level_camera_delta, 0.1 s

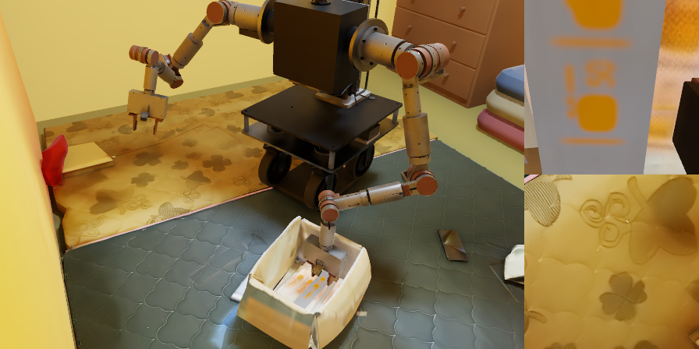R -467 851 1566, -20 96 -21, -98 -20 5, 72. L 210 1169 1078, -1 100 0, -77 0 64, 57. Camera 1210, 0 56 83, 100 0 0

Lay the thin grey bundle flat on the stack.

R500500500500500500499 L500500500500500500495
